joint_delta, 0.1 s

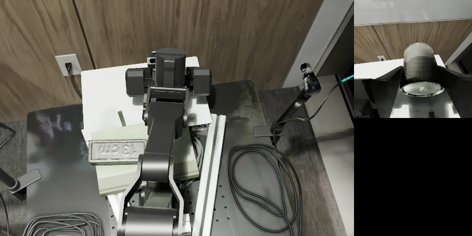R joints -11 65 24 5 -5 -3, 323 -50 115, 81 -8 -58, -10 -99 0, 57. Camera -196 -1 904, 44 -6 -89, -13 -99 0

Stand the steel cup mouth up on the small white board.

R550560378771540532492
